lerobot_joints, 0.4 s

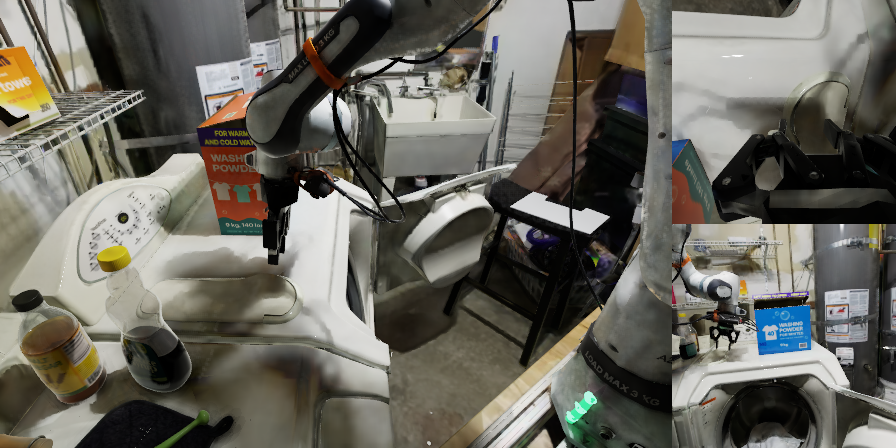R joints 9 22 18 -116 12 134 -34, 508 303 72, -14 22 -97, -77 59 25, 51. Camera -36 505 505, 71 -45 -54, -55 -83 -2
{"j1.pos": 8.8, "j2.pos": 21.6, "j3.pos": 18.0, "j4.pos": -116.3, "j5.pos": 12.2, "j6.pos": 134.3, "j7.pos": -34.2, "grip.pos": 61}

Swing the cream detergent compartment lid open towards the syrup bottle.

{"j1.pos": 7.7, "j2.pos": 23.9, "j3.pos": 19.0, "j4.pos": -115.3, "j5.pos": 13.7, "j6.pos": 136.5, "j7.pos": -38.3, "grip.pos": 60}
